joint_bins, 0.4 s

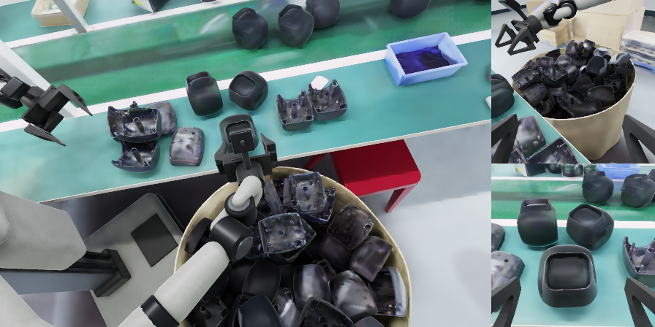R joints -47 67 -46 -91 62 -3 -49, 550 -209 185, 46 83 -32, 88 -48 0, 89. L joints -87 99 -107 -137 54 -25 -36, 259 60 248, 26 -95 -19, -96 -25 -9, 89. Camera 408 -480 752, 18 36 -92, 77 -63 -10

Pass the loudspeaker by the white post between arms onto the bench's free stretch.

133 128 136 124 127 133 128 254 128 128 128 128 128 128 128 254
